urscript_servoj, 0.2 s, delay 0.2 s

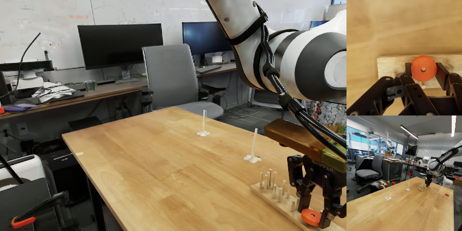R joints -19 44 1 -99 -1 136 -8, 603 -194 36, -11 4 -99, 17 98 2, 36. Camera 210 -357 357, 50 81 -31, 84 -54 -7
servoj([-0.3291, 0.7653, 0.0179, -1.7203, -0.0146, 2.3740, -0.1373])
rq_move(147)

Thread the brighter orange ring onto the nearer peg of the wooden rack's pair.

servoj([-0.3246, 0.7604, 0.0136, -1.7774, -0.0192, 2.4648, -0.1330])
rq_move(254)
